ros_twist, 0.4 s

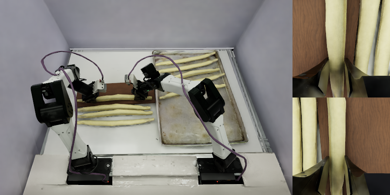R 367 99 41, 1 76 -65, 100 -2 0, 27. L 355 322 36, 7 -55 -83, -99 -14 0, 27. Camera -109 45 859, 50 -1 -87, -1 -100 1

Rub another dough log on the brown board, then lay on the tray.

right_twist: {linear: {x: 0.100, y: 0.010, z: 0.017}, angular: {x: -0.01, y: -0.01, z: 0.00}}
right_gripper: {position: 0.012}
left_twist: {linear: {x: 0.102, y: 0.014, z: 0.013}, angular: {x: -0.01, y: -0.02, z: 0.00}}
left_gripper: {position: 0.012}
